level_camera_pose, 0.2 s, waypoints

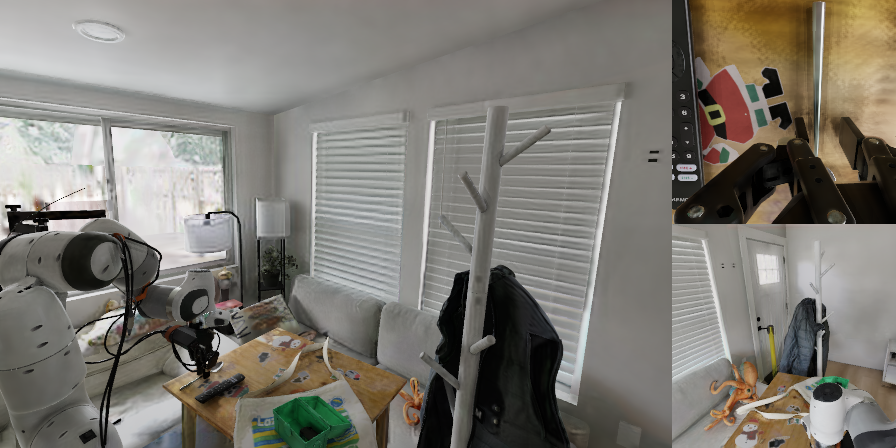R -415 654 999, 0 100 -1, -84 1 54, 30. Camera 668, 0 15 99, 100 -3 0
R396664500500600499416501554030

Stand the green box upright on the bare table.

R399654498500600499422500562030
